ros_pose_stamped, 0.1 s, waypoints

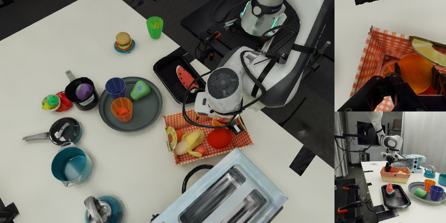R 464 225 70, -30 8 -95, 21 98 1, 43. Camera 849 324 811, -31 -34 -89, -73 68 0
pose: {position: {x: 0.4642, y: 0.2249, z: 0.0703}, orientation: {x: -0.101, y: -0.983, z: -0.023, w: 0.154}}
gripper: {position: 0.0432}

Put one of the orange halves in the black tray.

pose: {position: {x: 0.4651, y: 0.2226, z: 0.0810}, orientation: {x: -0.101, y: -0.982, z: -0.021, w: 0.155}}
gripper: {position: 0.0025}
